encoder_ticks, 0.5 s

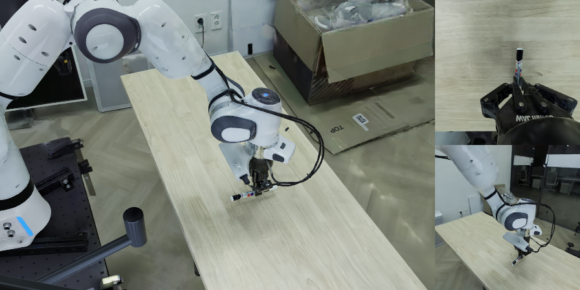R joints 3 47 -13 -103 17 149 -16, 627 -107 37, -1 -1 -100, 6 100 -1, 14. Camera 177 -853 1045, 29 66 -69, 92 -40 0
2085,2582,1902,874,2241,3739,1863,14

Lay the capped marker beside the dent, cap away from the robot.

2070,2614,1922,899,2243,3753,1823,0
